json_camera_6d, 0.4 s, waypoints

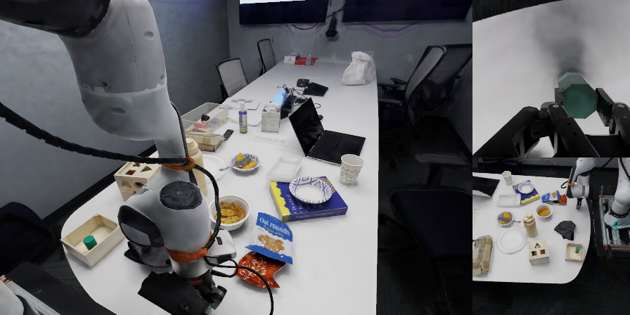R -84 356 566, 3 86 51, -89 -21 41, 38. Camera 649, -4 -85 -53
{"arm": {"position": [-0.084, 0.356, 0.566], "rotation": [-0.460, 0.463, -0.758, -0.888, -0.212, 0.409], "gripper": 0.038}}

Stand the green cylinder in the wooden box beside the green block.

{"arm": {"position": [-0.153, 0.203, 0.647], "rotation": [-0.245, 0.522, -0.817, -0.969, -0.099, 0.227], "gripper": 0.000}}
